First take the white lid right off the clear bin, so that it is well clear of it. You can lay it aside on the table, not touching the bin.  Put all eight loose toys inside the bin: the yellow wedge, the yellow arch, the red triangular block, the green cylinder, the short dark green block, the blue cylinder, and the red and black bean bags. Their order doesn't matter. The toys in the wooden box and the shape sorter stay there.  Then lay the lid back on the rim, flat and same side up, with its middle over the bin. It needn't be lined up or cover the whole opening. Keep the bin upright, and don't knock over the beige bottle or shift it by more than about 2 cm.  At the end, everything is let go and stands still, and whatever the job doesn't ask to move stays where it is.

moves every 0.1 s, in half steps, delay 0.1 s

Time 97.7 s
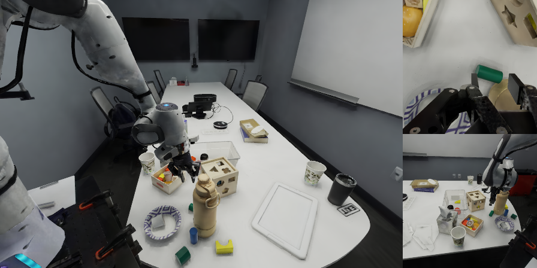C528 R483628381515598508597486481043e415473353

R482478435511514503500
R489482442510514502500
R486488436510516502500
R483490425510516504500
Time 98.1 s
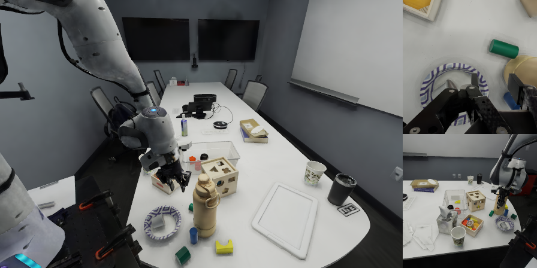C528 R474627369512599510597490476043e418469344

R485494420511518503500
R490494421513518505500e536488430
R502496424517520503500
R512500425520524500500
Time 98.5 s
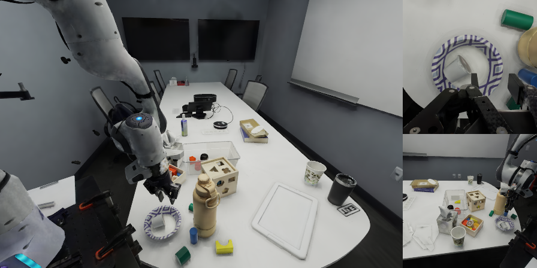C528 R465629355509599511596495471043e421467337

R540506432528528498500
R565512443537530495500
R618518467548532490500
R659522481553534486500
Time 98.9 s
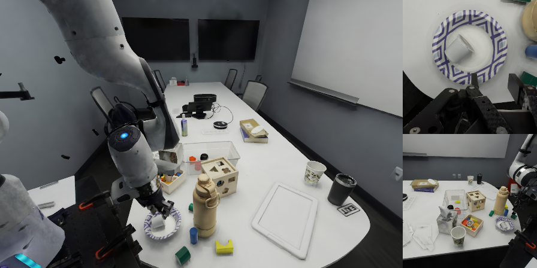C528 R463631344508598520592500461043e426467330

R678534493551534484500
R681552496546532484500
R651572496534526489500
R623586493524520493500
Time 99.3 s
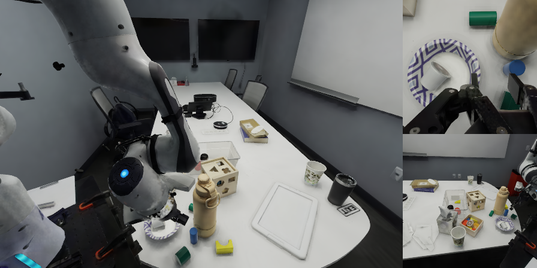C528 R479633343517589541587506451043e433470324

R594582491513514496500
R577572490507512496500
R567550489504510496500
R563530487504510496500
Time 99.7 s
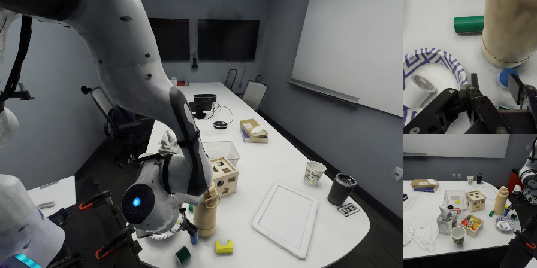C528 R484643344519587546585509449043e443478324

R563516484504510496500
R563510484504510493500
R560508484504510493500
R558508483504510493500
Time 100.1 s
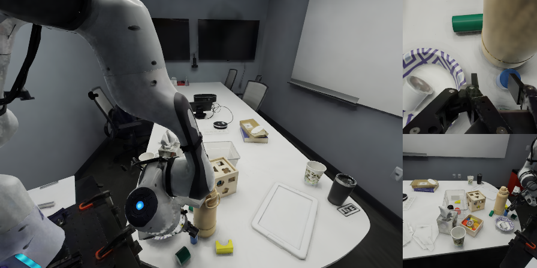C528 R486644344519586547585509448043e445480324

R551508484503508494500
R536508488503506497500
R520506495
R506504500
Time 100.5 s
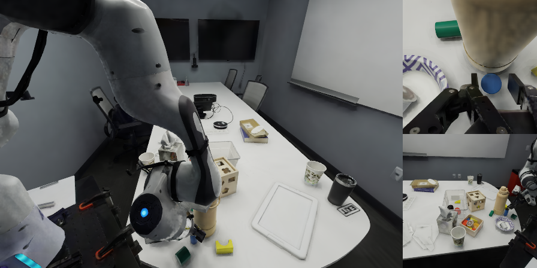C528 R492645342523585547583508445043e447481323

hold
R496496504
R496494504
R496494504
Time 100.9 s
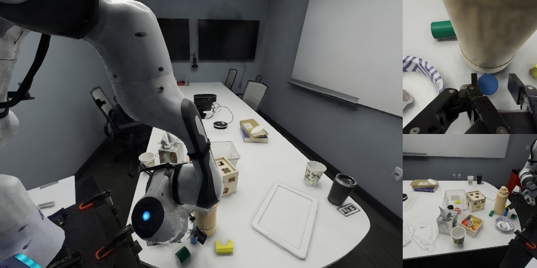C528 R493646342523585547583508445043e448482323

R496494504
R496494504
R496494504
R496494504
R494494503
R496494501
R497494500
R496496498
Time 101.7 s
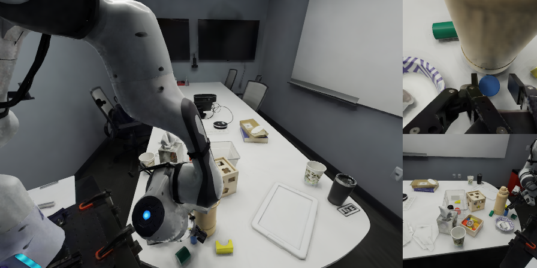C528 R493646342523585548583508445043e447482323

R496496498
R494498497
R496498498
hold
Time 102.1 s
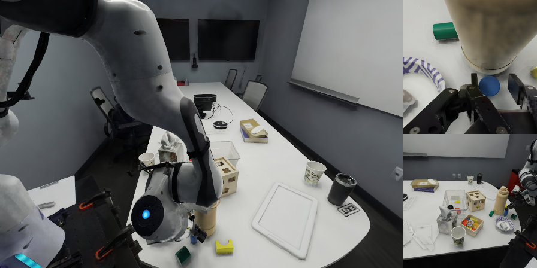C528 R492645342523585548583509445043e447482323

hold
hold
R499522499499498501511
R497544500499498501511
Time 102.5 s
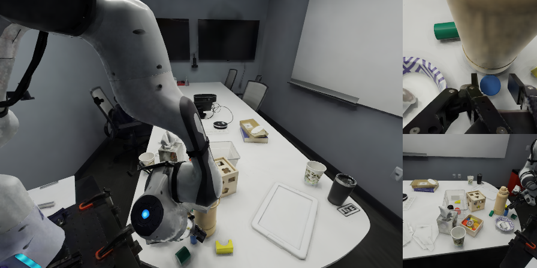C528 R492645342523585548583509445044e447482323

R497560500499498501509
R497576500
R504574502
R513570502
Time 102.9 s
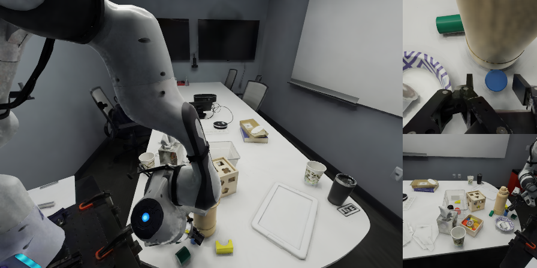C528 R490649342520586547583510445054e449484324

R517554500
R520540500499500493500
R520530500499500493500
R518524499499500493500
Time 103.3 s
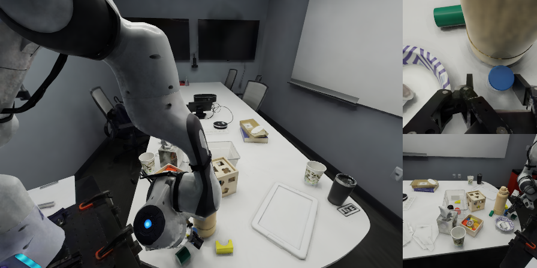C528 R489654342520586547583511445054e452488325

R518522499500500494500
R517522498500500494500
R514522497
R509518495
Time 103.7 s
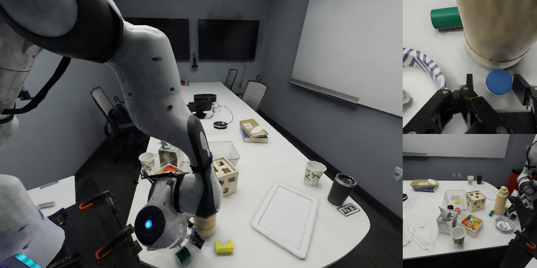C528 R491655343521585547583510445054e453490325

R504512496
R503504497
hold
R500494503
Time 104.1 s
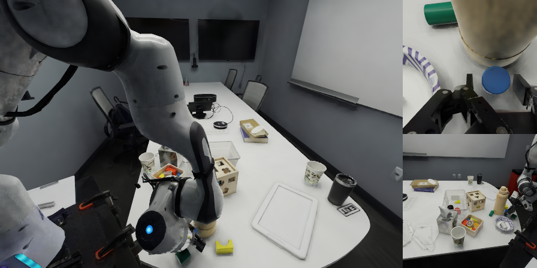C528 R491658342522585547583509445054e454492325

R499494501
R499494501
R497494500
R497494500
R497494500
R497494500
R497494500
R497494500500502500460
R497494500500502500460
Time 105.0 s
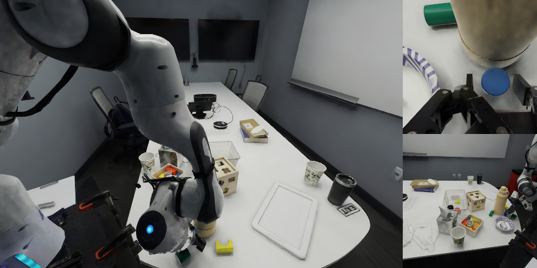C528 R492658342522585547583509446053e454492325

R497496500500500500460
R496496498500500500460
R496482498500500500469
R497468500500500500472
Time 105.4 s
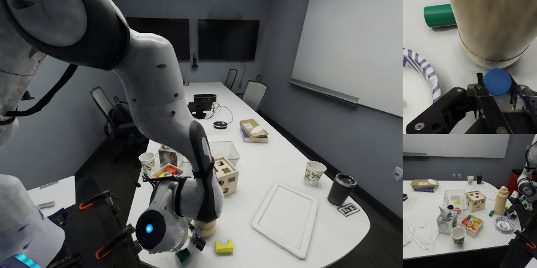C528 R492657342522585547583509445029e454491325

R499456499500500500472
R500446500500500500472
R499442499
R494442497
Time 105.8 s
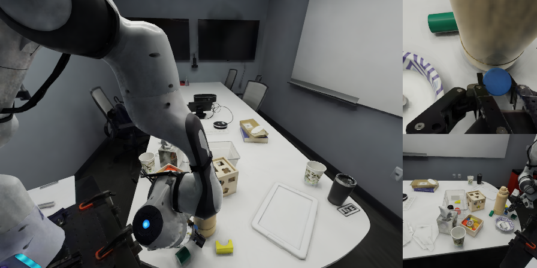C528 R492652343524585548583507445029e451487325

R493442498
R493444498
R493444498
R494444500
